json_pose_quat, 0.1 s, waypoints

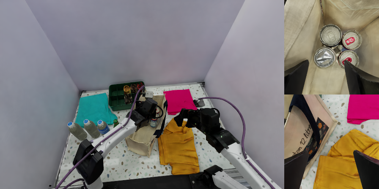R 300 -197 231, 83 28 -48, 14 -94 -32, 85. L 384 2 193, 78 -16 -61, -20 -98 0, 68. Camera -42 51 901, 62 -4 -78, -9 -100 -2
{"right": {"position": [0.300, -0.197, 0.231], "rotation": [0.177, -0.859, 0.020, -0.480], "gripper": 0.085}, "left": {"position": [0.384, 0.002, 0.193], "rotation": [0.044, 0.893, -0.089, 0.439], "gripper": 0.068}}

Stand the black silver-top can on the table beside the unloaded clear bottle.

{"right": {"position": [0.300, -0.197, 0.232], "rotation": [0.176, -0.859, 0.020, -0.481]}, "left": {"position": [0.384, 0.003, 0.191], "rotation": [0.041, 0.894, -0.091, 0.436], "gripper": 0.069}}
